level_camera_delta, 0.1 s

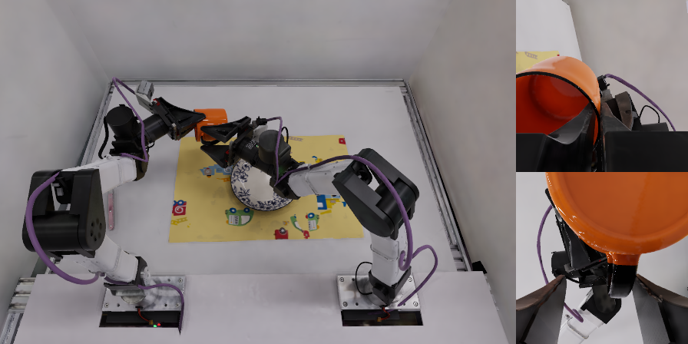R -129 628 452, -83 0 56, -14 97 -20, 60. L -150 613 510, 76 1 65, 19 -96 -20, 5. Camera 851, 0 87 49, 100 0 0

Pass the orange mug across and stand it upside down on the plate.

R498511502498502499460 L500500500500500500495
